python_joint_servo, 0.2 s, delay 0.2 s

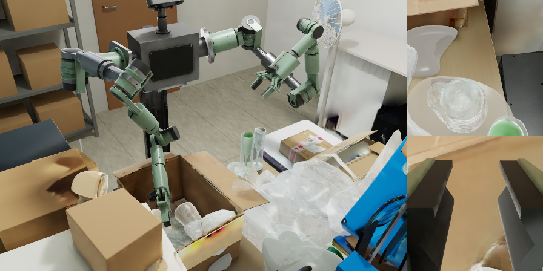R joints 6 91 -46 -94 39 92 -106, 627 -300 220, 91 -27 -32, -25 27 -93, 21. L joints 26 70 -94 -113 -98 115 3, 364 228 444, -5 -76 -65, -100 6 0, 73. Camera 1492 -620 1188, -73 39 -56, 47 88 0
right.servo_j([0.102, 1.586, -0.794, -1.641, 0.675, 1.610, -1.856])
right.gripper.move(0.021)
left.servo_j([0.454, 1.214, -1.645, -1.969, -1.716, 2.012, 0.059])
left.gripper.move(0.073)

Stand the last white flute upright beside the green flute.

right.servo_j([-0.005, 1.520, -0.584, -1.334, 0.856, 1.449, -1.962])
right.gripper.move(0.022)
left.gripper.move(0.075)
